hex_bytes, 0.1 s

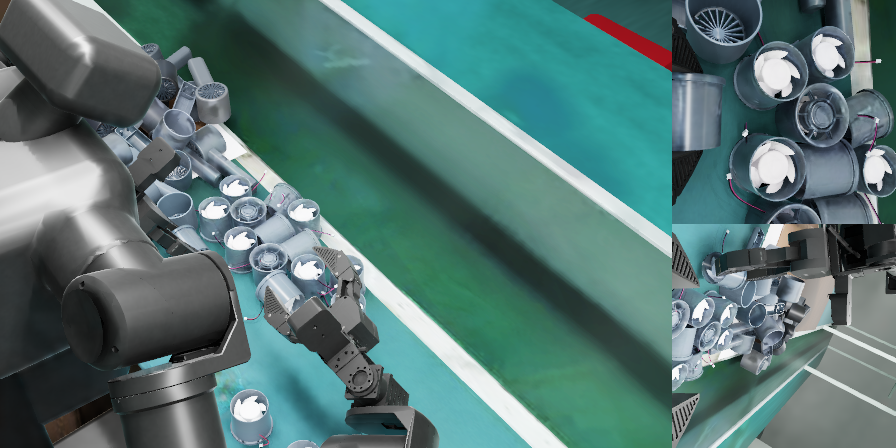R -58 968 829, -45 18 88, 76 -44 48, 80. L -244 1091 988, 34 87 36, 62 8 -78, 55. Camera 1137, 0 72 69, 100 0 0

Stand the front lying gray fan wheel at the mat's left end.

80080680D80080080042E8658107697BB7EF80B9C6
